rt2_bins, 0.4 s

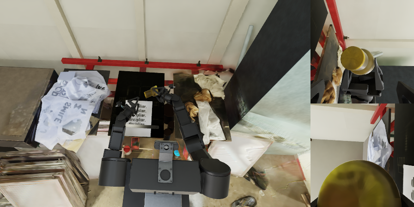R 600 68 178, 44 90 -7, 6 -11 -99, 66. L 508 178 180, 85 -53 0, -1 -3 100, 84. Camera -123 47 1238, 51 1 -86, 5 -100 2

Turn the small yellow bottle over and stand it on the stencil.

0 126 135 129 145 134 127 133 128 128 128 129 128 128 38
